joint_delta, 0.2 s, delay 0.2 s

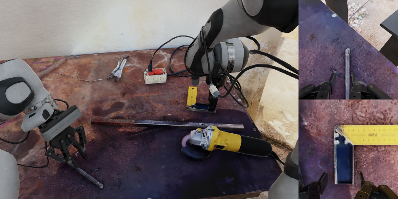R joints 19 22 -16 -129 11 149 -79, 538 -271 32, 0 0 -100, 96 -28 0, 62. L joints -79 -41 94 -156 25 129 117, 292 227 68, -35 -41 -84, -75 66 -2, 34. Camera -173 31 710, 75 -5 -66, -9 -100 -3

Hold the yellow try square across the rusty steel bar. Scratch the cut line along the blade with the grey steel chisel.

L502505490442494544467500
